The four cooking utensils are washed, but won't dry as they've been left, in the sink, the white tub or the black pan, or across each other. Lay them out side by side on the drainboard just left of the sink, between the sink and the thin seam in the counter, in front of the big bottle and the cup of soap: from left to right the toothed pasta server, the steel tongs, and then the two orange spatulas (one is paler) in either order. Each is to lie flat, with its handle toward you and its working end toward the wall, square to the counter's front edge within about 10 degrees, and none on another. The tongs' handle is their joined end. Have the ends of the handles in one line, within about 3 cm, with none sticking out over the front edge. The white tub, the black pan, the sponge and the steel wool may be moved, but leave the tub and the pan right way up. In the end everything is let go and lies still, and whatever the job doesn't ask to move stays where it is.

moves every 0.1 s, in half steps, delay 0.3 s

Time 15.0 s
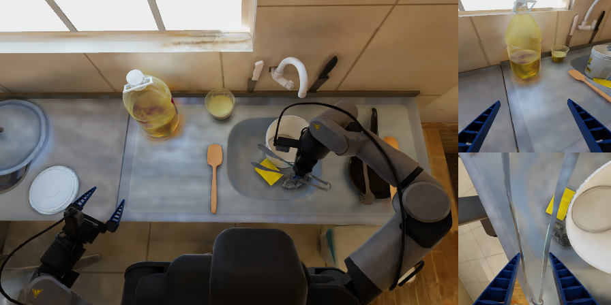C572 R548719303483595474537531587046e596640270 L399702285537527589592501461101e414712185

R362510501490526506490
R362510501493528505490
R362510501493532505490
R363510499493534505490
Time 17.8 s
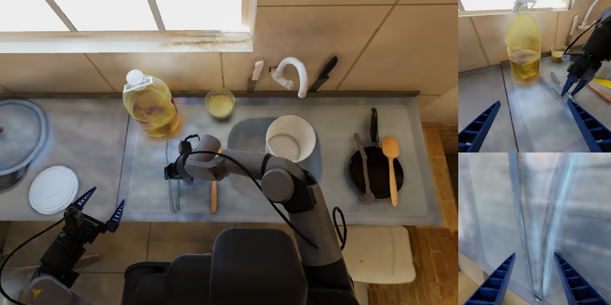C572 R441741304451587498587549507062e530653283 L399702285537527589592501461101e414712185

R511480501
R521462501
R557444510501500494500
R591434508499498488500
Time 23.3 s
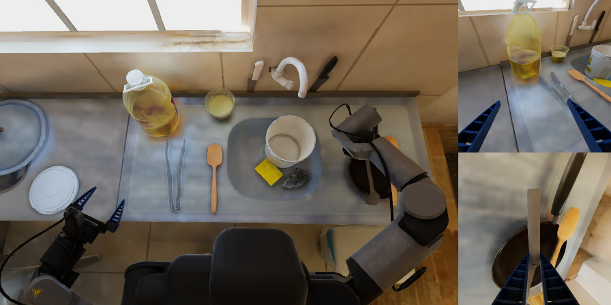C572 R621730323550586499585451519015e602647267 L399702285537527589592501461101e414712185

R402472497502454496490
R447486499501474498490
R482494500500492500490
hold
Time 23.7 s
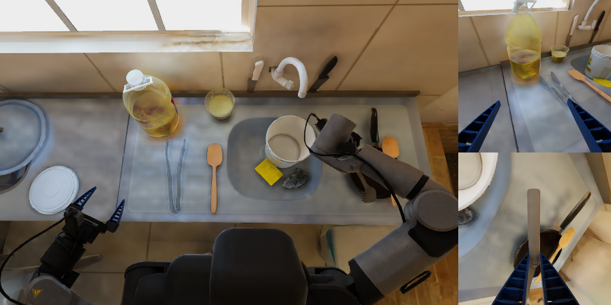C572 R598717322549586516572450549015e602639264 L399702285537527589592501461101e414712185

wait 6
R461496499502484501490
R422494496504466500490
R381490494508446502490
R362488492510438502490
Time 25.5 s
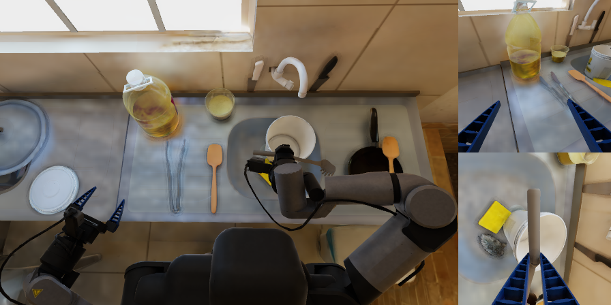C572 R536711318503581558500442581015e594633268 L399702285537527589592501461101e414712185

R363492481500424513490
R363496481501426512490
R363504481502432510490
R364510479503438508490e440552551
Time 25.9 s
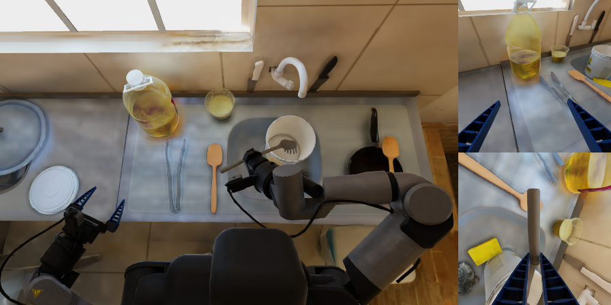C572 R505708315463578550459438566015e593637270 L399702285537527589592501461101e414712185

R363520477505444507490e425564555
R359524475505450509490
R363532472508456506490
R364536473510462507490
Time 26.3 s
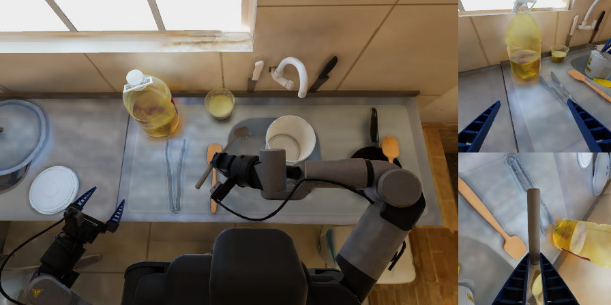C572 R477708310439574527435433536015e583644279 L399702285537527589592501461101e414712185

R366546469513466506490e392576522
R367550472512470508490e391584510
R367552468509470509490
R370554471510472511490
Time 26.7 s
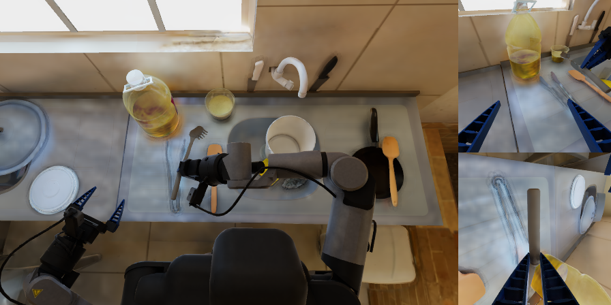C572 R448715305429570511430429507015e563655286 L399702285537527589592501461101e414712185

R398562476506480510490
R425572482504486506490
R461564493501494503490
R487554496
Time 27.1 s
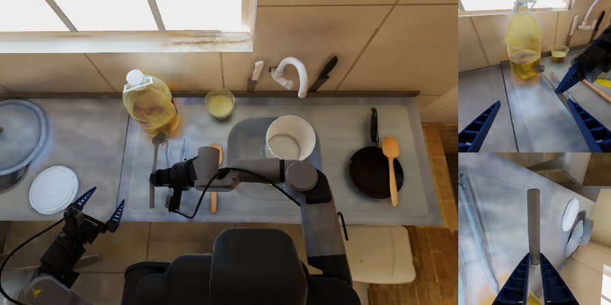C572 R422726300424565502436425485015e541670285 L399702285537527589592501461101e414712185

R500538500
R499526497
R498512499499500502523
R499506497499500502523
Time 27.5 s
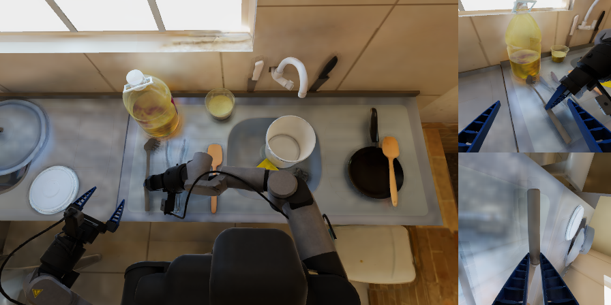C572 R415737299423564499438424481015e532679281 L399702285537527589592501461101e414712185

R499502497499500502517
hold
hold
hold
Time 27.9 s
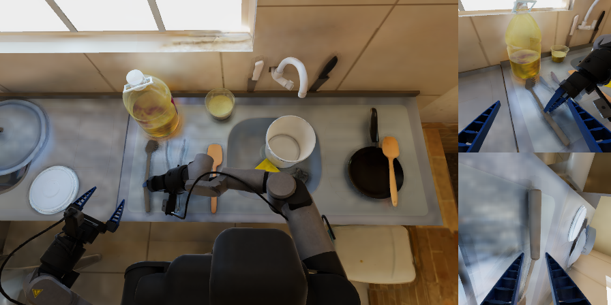C572 R415740298423563499438424481035e532681280 L399702285537527589592501461101e414712185

hold
R516486503
R533472505
R572460512500500496500
R604454510502498492500
R628460515502496490500
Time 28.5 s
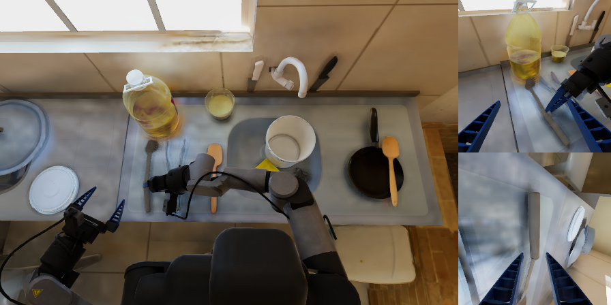C572 R417738298422563498439423482036e536680282 L399702285537527589592501461101e414712185

R638470508500496487500
R642474508498498486500
R641474507498498486500e612488484
R641478507498498486500e608496474
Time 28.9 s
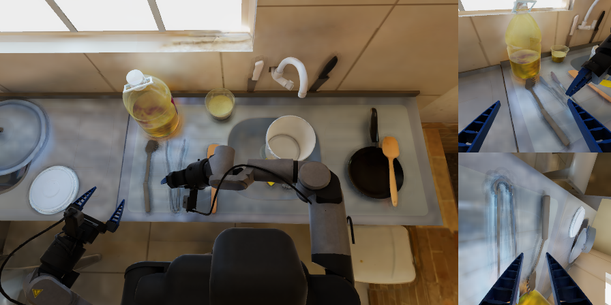C572 R439730300426567497434427481036e555673286 L399702285537527589592501461101e414712185

R639480506497500488500
R642482508498502486500
R642482508498500486500
R642484508498502486500e588490446
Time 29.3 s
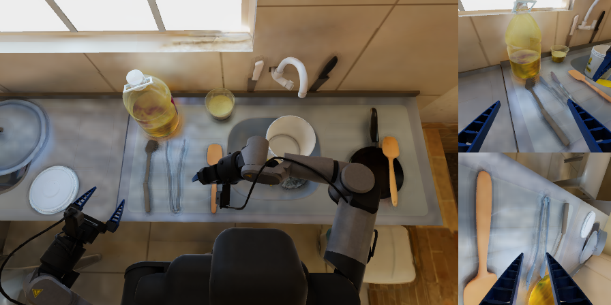C572 R468726300434575494427434481036e578668283 L399702285537527589592501461101e414712185

R642486508500504487500e581494441
R641488505499504488500
R643490506497506488500
R645492507498506486500
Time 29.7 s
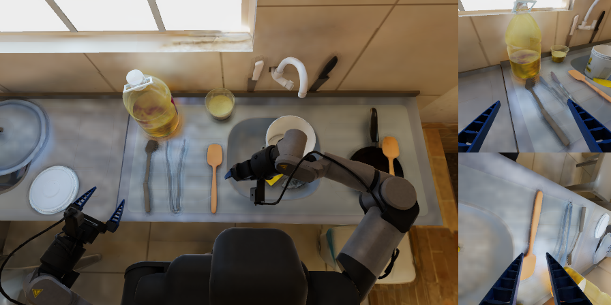C572 R494722302441581493421441482036e594664275 L399702285537527589592501461101e414712185

R646492510498506486500
R644492509498508486500e542480440
R645494507498508486500e535482441
R644494504499508488500
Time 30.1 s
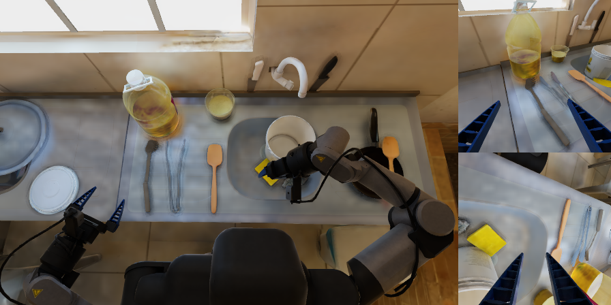C572 R528720302450586493415449484036e609658260 L399702285537527589592501461101e414712185

R645494507500510487500
R648494506499512484500
R645494507501512485500
R644496504501514485500
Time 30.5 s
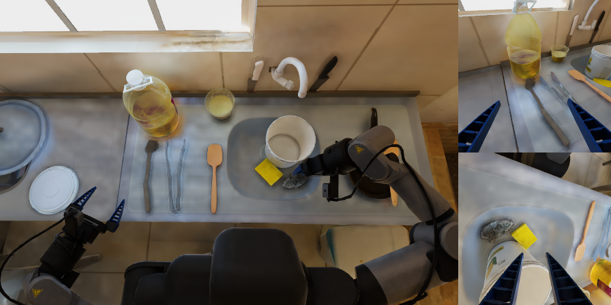C572 R557719304458591494410458487036e616653249 L399702285537527589592501461101e414712185

R645496503501514483500
R645496503501514483500
R647498504502516481500
R647500504502516481500
